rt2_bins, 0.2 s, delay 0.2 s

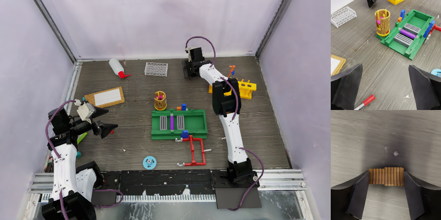R 609 -158 19, 66 14 -74, 22 -97 1, 58. L 224 226 203, 57 -80 -18, -82 -58 0, 81. Camera -171 -29 950, 50 2 -87, -1 -100 -3

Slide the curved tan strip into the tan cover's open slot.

0 127 128 137 128 126 128 126 131 126 131 125 140 130 119
